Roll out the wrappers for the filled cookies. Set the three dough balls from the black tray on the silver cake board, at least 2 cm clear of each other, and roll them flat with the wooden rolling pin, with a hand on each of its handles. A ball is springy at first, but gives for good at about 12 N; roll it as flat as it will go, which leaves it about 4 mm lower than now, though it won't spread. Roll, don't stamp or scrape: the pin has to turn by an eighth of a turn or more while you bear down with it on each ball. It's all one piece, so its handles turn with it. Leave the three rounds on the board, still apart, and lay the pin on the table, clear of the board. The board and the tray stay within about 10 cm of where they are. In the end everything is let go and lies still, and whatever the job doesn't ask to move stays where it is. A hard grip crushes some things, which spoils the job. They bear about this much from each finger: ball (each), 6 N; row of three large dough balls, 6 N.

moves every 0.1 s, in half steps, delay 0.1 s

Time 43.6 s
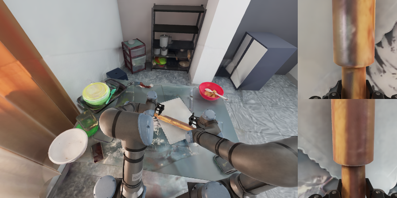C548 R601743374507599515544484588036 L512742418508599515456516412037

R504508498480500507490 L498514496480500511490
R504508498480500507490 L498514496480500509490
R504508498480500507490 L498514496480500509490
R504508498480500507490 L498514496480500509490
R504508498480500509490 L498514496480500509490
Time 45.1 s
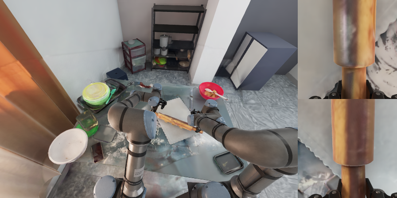C548 R602743375493599487544514589036 L513742420494599488456486411037

R504508498482500509490 L498514496478500509490
R504508498482500507490 L498514496478500511490
R504508498482500507490 L498516496478500511490
R504508498480500507490 L498516498480500511490
R504508498480500507490 L498516498480500509490
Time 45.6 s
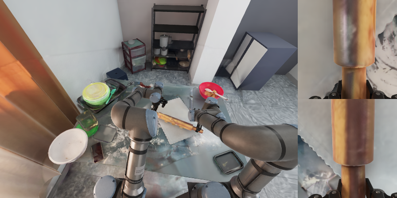C548 R602743375489597479543524587037 L513742420489597479457476413037

R504508498480500509490 L498514498480500509490
R504506498480500509490 L498514498480500509490
R504506498480500509490 L498514498480500509490
R504506498480498509490 L498514496480500509490
R504506498480498507490 L498514496480500509490
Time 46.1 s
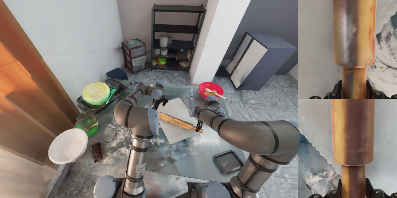C548 R602743376484594470542534584037 L513742420485594470458467416037

R504508498480498507490 L498514496480500511490
R504508498480500507490 L498514498478500511490
R504508498480500507490 L498514498478500511490
R504508498480500509490 L498514498478500509490
R504508498480500509490 L498514498480500509490
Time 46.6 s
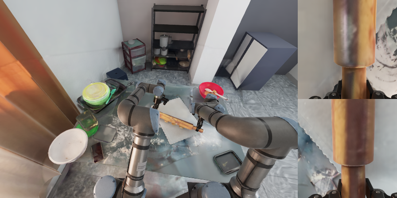C548 R602743376480590461540543581037 L514742421481590462460457419037

R504508498480500509490 L498514498480500509490
R504508498482500509490 L498514498480500509490
R504508498482500509490 L498514498480500509490
R504508498482500507490 L498514498480500509490
R504508498480500507490 L498514498480500511490
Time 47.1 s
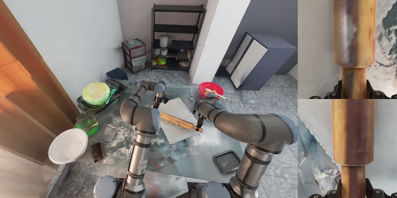C548 R602743376476585454538552576037 L514742421477586454462448423037

R504500498484498505490 L496506496484500509490
R504492498488498505490 L496500496488500507490
R504476498492500502490 L496484496492500504490
R502462498 L496468496
R502456500 L496462498
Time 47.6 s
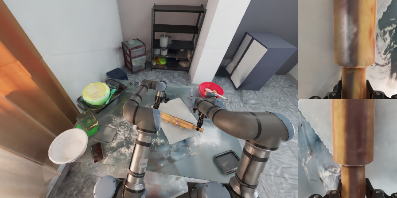C548 R602742376474581448536558573037 L514741421474581448464442427037

R502456498 L496462498
R502466500 L496470500
R502480500 L496482500
R502492500 L496494500
hold
